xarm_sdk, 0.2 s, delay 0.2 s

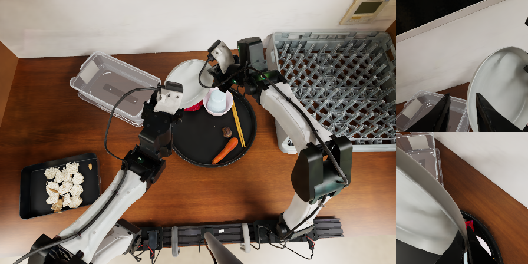R 495 -35 232, 55 59 -59, 73 -68 1, 3. L 385 109 314, 99 -3 -12, -7 -95 -32, 29. Camera 26 34 897, 36 -2 -93, -5 -100 0
right.set_servo_cartesian([494.8, -34.8, 232.2, 178.8, -53.9, 48.3])
right.set_gripper_position(30)
left.set_servo_cartesian([385.3, 108.9, 314.4, -111.5, -70.1, -71.3])
left.set_gripper_position(258)

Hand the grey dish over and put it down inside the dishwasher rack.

right.set_servo_cartesian([478.8, -65.8, 238.1, 175.0, -53.7, 50.6])
right.set_gripper_position(0)
left.set_servo_cartesian([342.2, 65.9, 264.8, -133.7, -59.9, -58.4])
left.set_gripper_position(265)
